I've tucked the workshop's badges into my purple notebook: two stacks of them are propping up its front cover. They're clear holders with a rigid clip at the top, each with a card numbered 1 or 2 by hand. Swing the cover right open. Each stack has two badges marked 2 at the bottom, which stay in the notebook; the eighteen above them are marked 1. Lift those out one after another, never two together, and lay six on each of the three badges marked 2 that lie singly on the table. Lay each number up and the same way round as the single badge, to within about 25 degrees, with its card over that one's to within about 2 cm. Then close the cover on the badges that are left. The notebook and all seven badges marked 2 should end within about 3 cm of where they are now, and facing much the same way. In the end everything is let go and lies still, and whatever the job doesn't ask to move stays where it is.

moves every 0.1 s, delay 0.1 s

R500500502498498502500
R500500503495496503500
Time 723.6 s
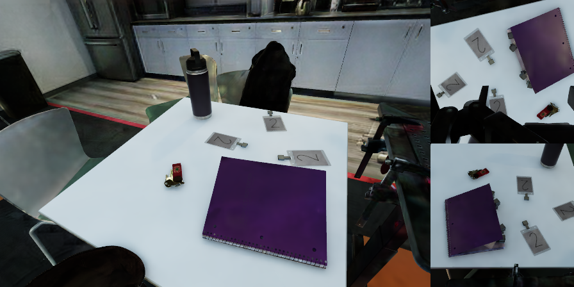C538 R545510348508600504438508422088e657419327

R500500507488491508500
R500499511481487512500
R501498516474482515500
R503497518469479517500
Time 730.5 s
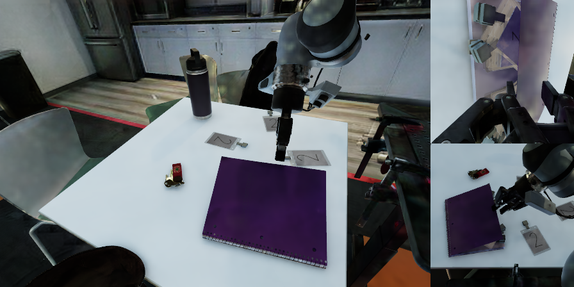C538 R535596348483578440479438425036e622459399

R492512484
R492504485501500499500
R494490484505500498500
R497478480510500496500
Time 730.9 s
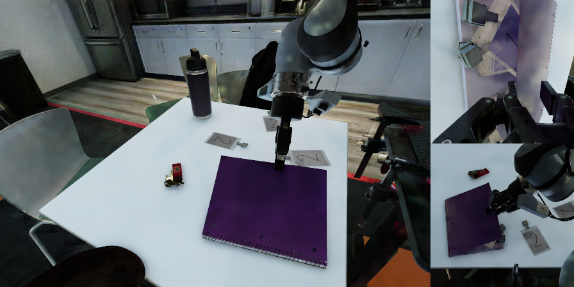C538 R533598343482578441478438425033e618459397

R507466471516499494493
R518458465521499492493
R529457459525499491493
R537459458527500490500
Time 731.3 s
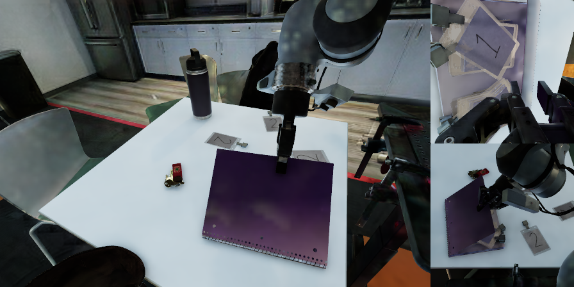C538 R532589333485584448477446419026e615450388

R540464458528501491500
R539466459528502493500
R532472463527503496500
R526476468525503498500
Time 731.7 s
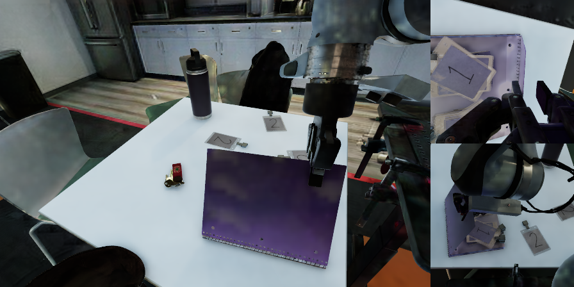C538 R543579316493594468475467409024e616431360

R516481478521503500500
R509485486516503501500
R504490496511502501500
R502495501507502500500
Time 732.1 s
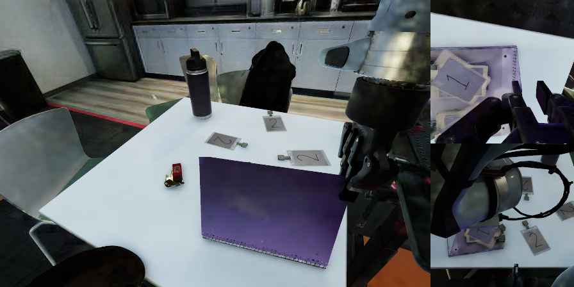C538 R548573306490599488473486405024e624423337

R501498503504501499500
R501500503
R501500502
hold
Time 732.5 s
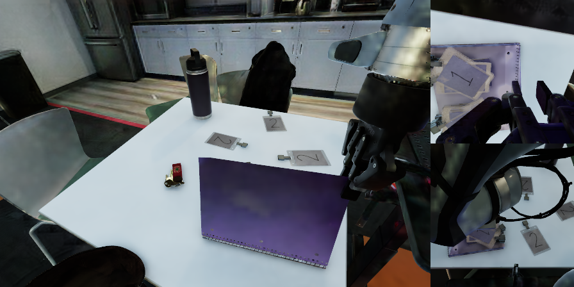C538 R548573306489599491472488405024e625422334

hold
hold
hold
hold
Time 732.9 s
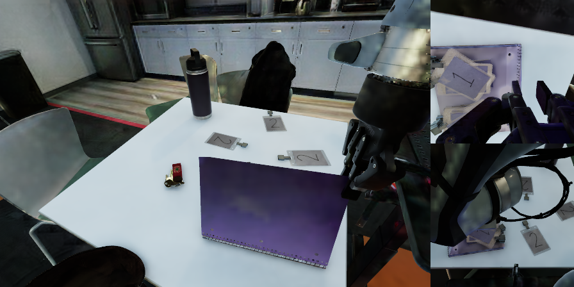C538 R549573307491599492472489405024e625422334

R498499500
R498499500
hold
hold
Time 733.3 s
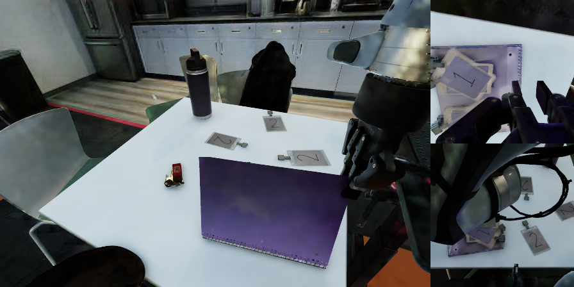C538 R549573307491599492472490405024e626422334

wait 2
R500501498
R500501496501500500500
R500500492503500500495
R499499487504501500495
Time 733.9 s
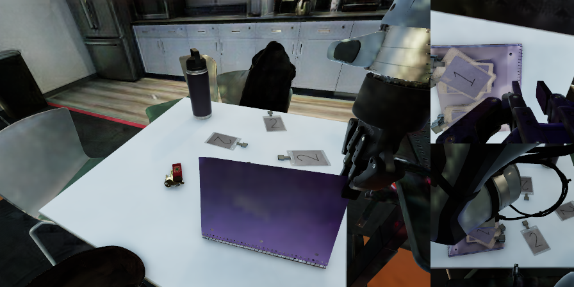C538 R549573306491599494472491404023e626422334

R497498481506501501500
R495497477508500502500
R492498473509500504500
R490500469509499505500
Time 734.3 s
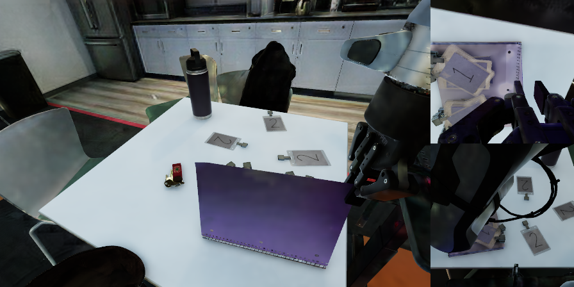C538 R548572302488599502473498404019e625422333

R488504466506498507500
R488508464503496508500
R488513463499493509509
R488516462498491509509
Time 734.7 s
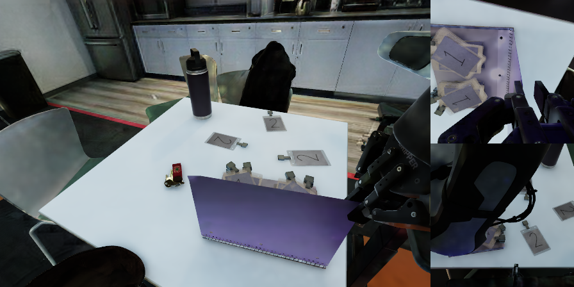C538 R543570293475596511476505403022e622424331

R488520460498489508512
R488523457498487508505
R488527455498484508510
R488530454499481508506
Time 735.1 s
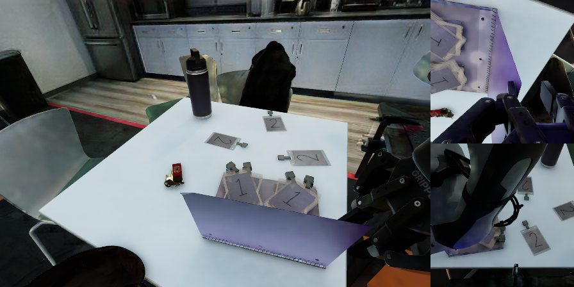C538 R539572285463592509487504401034e615426331

R488536453501477507513
R489540452504474506507
R490543453511472506510
R492544455517472506500
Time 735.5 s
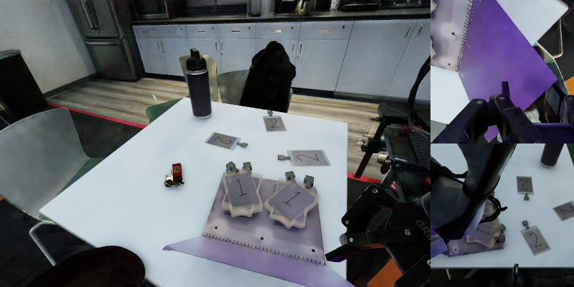C538 R533577275449586504509510401047e605432329

R495543458522471508500
R498541461525468509500
R500540465526466509500
R501541469527464508500
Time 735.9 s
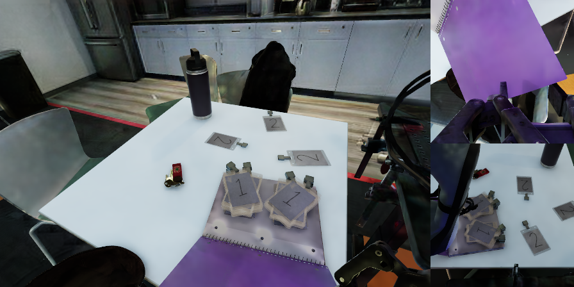C538 R528584263434575506531534411050e595441322

R501544472527464506500
R502548473528464504500
R504554475530467501500
R506559475531470499500
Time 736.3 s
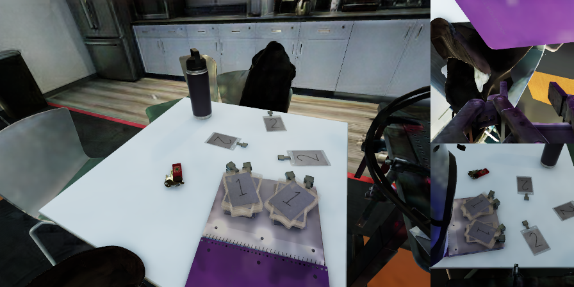C538 R523592254422562499551563442050e589450313

R509562478531474498500
R511564480530477498500
R513562484528481498500
R514560488526484499500
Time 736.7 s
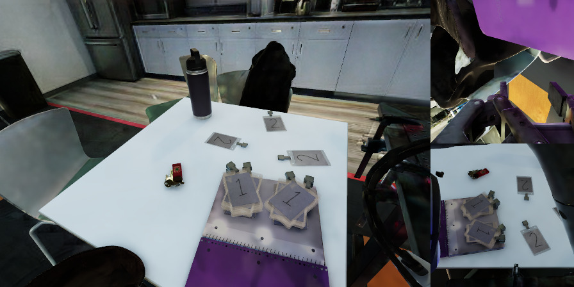C538 R522601249419559498556577470050e585459306

R515554493522488498500
R516549496519491498500
R516542499515494497500
R516536501512496496500
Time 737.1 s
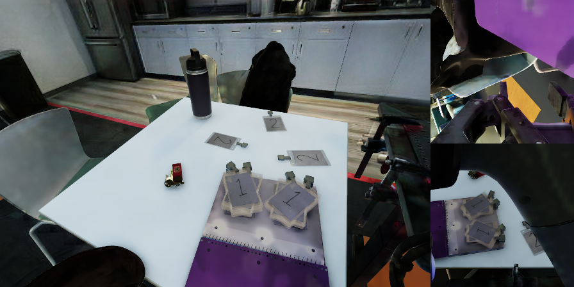C538 R522611246415553501553584492050e583469299

R516531503509497494500
R517527504507498493500
R517524505506499493500
R518523506505499493500
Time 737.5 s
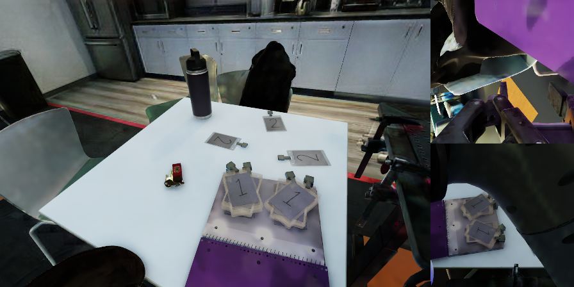C538 R521613245415552501552585496050e583472297

R519523506505499493500
R520524506505499493500
R518522505504499493500
R514515503503500494500
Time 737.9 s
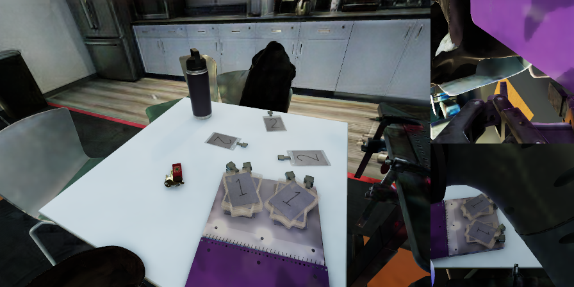C538 R524616246416554502554584499050e582473297

R508508502501500496500
R503503501
hold
R498499500
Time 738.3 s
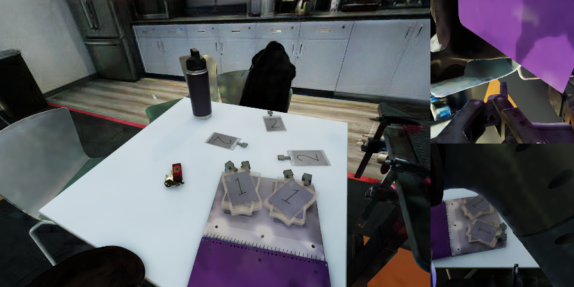C538 R526619246418557503557582501050e582474297

R498498500
R498498500
R498498500
R499498500
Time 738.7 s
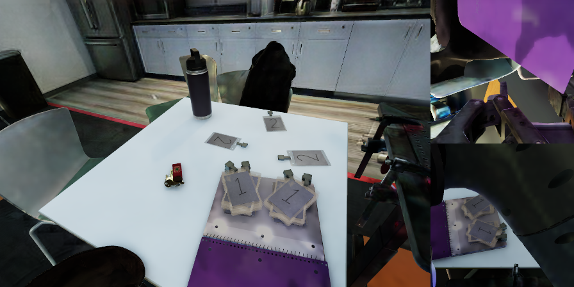C538 R526619247418557503557582500050e582474297

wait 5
R502500499501499501500
R504501497503499502500
R510499496502499502500
R516497496
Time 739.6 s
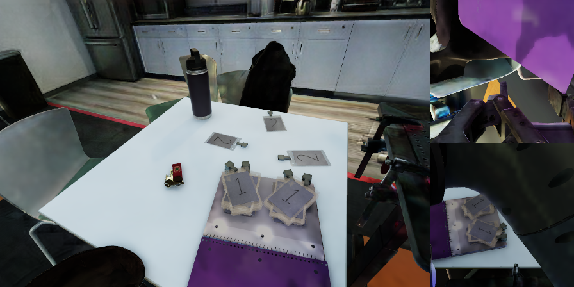C538 R526619246418557503557582501050e582474297

R523492497501500503500
R527487498501501503500
R523483498500502502486
R517480498499503500486
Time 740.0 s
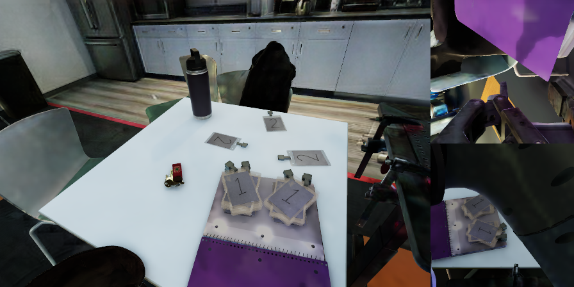C538 R532619245418558502558582502049e582473296

R513471503495506496489
R511464508491509493500
R506457525485514487500
R500453542481519483500
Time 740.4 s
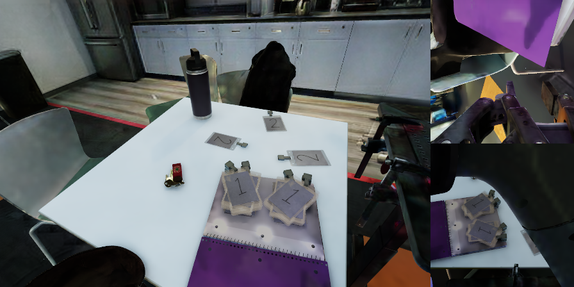C538 R536612244423564504564577493036e584465302

R492454564477527479500
R487456579474533478500
R484462588473540478500
R484467590474545478500
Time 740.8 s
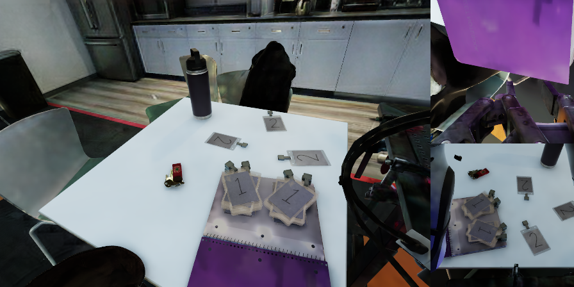C538 R529600264444582507573553457036e585452321

R484474588477549478500
R484479584480550479500
R484484582484551479500
R484488582488551479500
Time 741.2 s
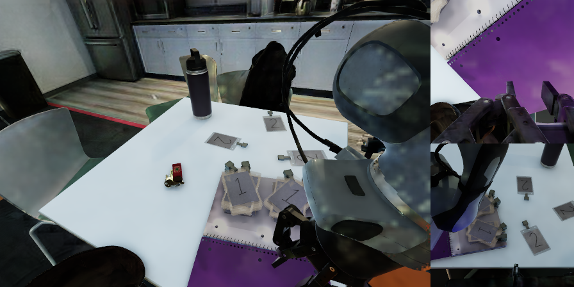C538 R521593288467594510552527419036e589446339

R484492581491552481500
R483494582495552482500
R483499582498552485500
R483503580499552488500
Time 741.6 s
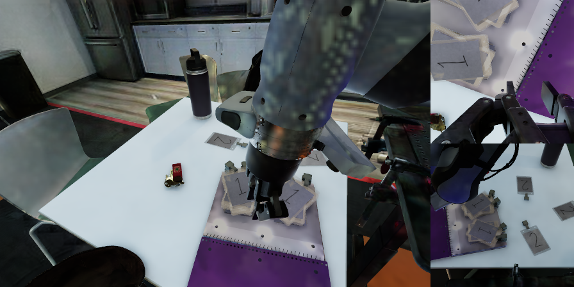C538 R512589319493599511497511401036e592445352

R484510575500550493500
R486517574501550496500
R490523567502546498500
R492526561502542499500
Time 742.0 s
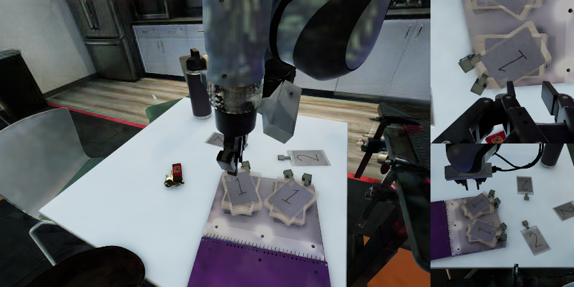C538 R506589344501599511452510413036e592448359

R495529549502535499500
R497531539502529499500
R499532526501522499500
R499533516501516499500
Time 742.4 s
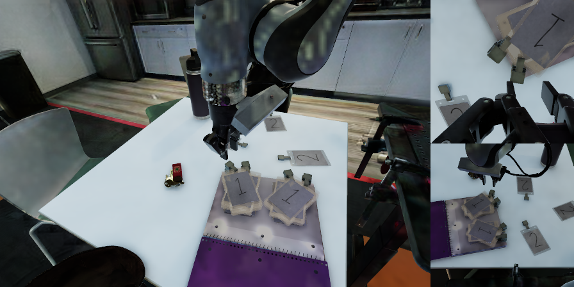C538 R504596360504599512429511430036e589453363

R500529507500511499500
R500524502501507499500
R500522500501505499500
R501522499502504498500
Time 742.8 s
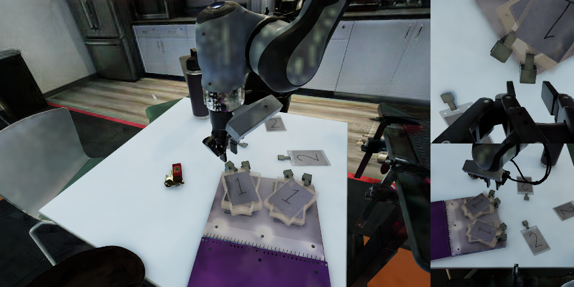C538 R504601362504599510425510435036e587456365

R501521500502503498500
R501520500502503498500
R501516500502503499500
R501513500503503499500
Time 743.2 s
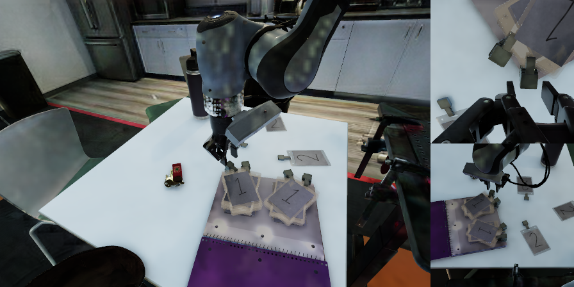C538 R504605362504599509424509435036e586459365

R501511500503503499500
R501509500503502498500
R501509500503502498500
R502509500503502498500
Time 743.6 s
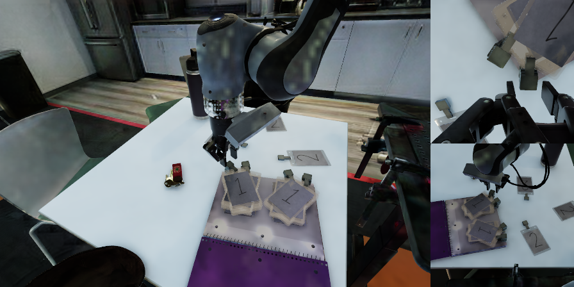C538 R503605362504599509424509436036e585460365

R502508500503502498500
R502506500502502498500
R502502501
R501500502
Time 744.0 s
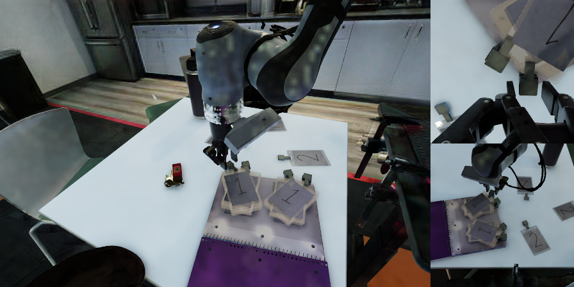C538 R504608361505599511423511437036e584461364

R501498503
R501498502
hold
hold
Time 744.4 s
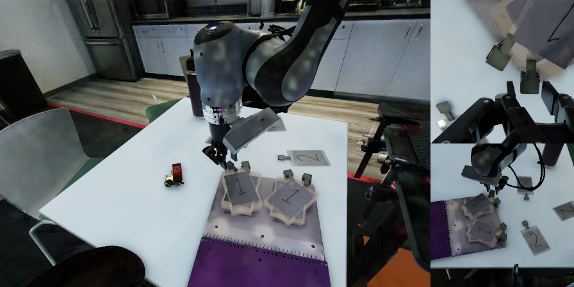C538 R503607362506599512423512438036e584461364

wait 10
R501499499
R501499498
R500498497
R498498496500501501500
R498498497500500500464
R499498499500499500464
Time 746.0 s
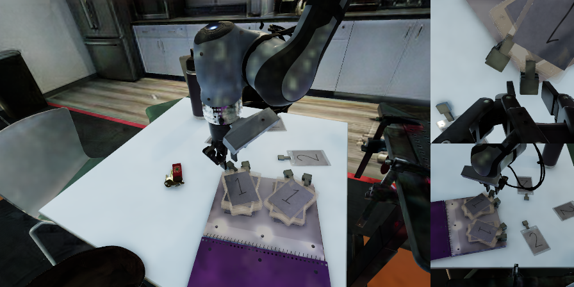C538 R503607362506599512423512438034e584461364

R499498499500500500468
R499498500500500500478
R499498500500500500480
R500498500500500500480
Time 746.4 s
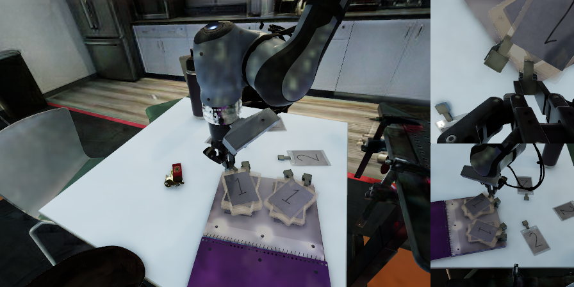C538 R503607361506599511423512438021e584461364

R500495500500500500480
R500492500
R501485500500499500490
R503480500
R513476503499489500490
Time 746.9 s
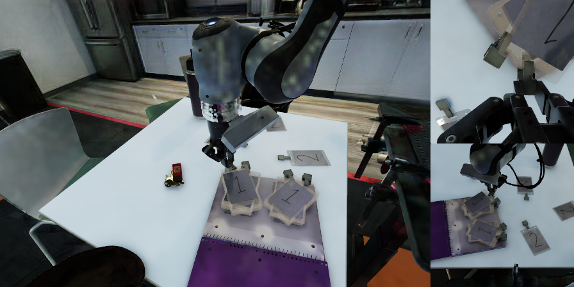C538 R502604361505599512423511438021e586459364

R522475505498479500490
R539480510497464500490
R550486514496452502490
R560494516495443502490
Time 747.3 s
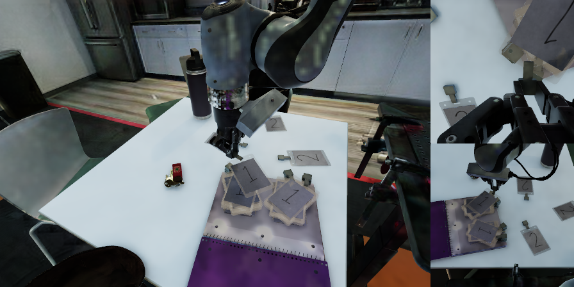C538 R508599363504599512439512421021e591454366

R567499516494439502490
R568509514494438501490
R567517513494438501490
R561525510494447501490
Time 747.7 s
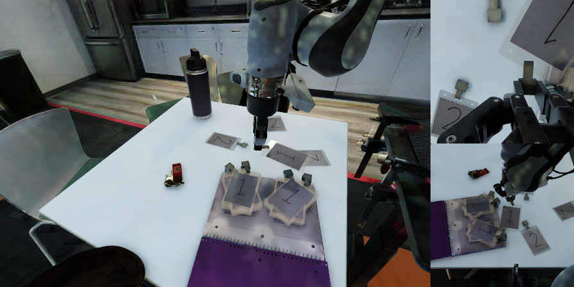C538 R530601372499600507503507400021e602448376

R554530508494456502490
R538532505495470502490
R526534502496482503490
R510530498497490503490
